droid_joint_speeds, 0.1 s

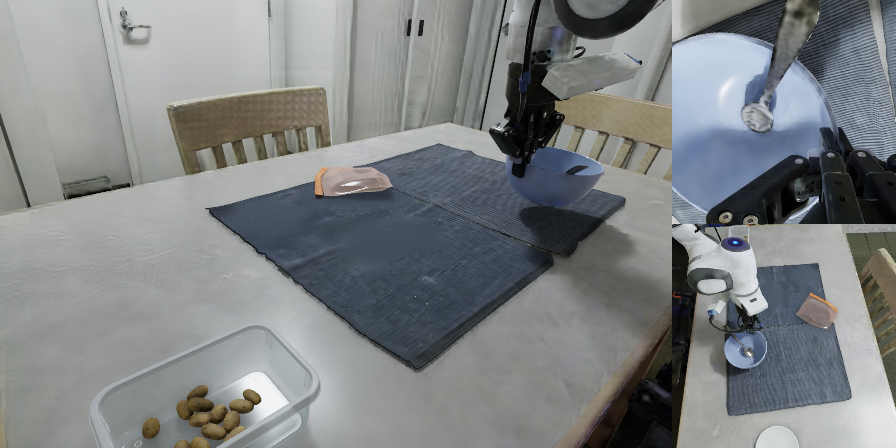R joints -19 14 5 -138 -25 152 22, 478 -136 94, -3 -17 -99, 27 95 -17, 5. Camera 186 514 314, 67 -59 -46, -64 -77 5

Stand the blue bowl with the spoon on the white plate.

[0.00, 0.02, -0.01, 0.01, 0.00, 0.01, -0.02, 1.00]
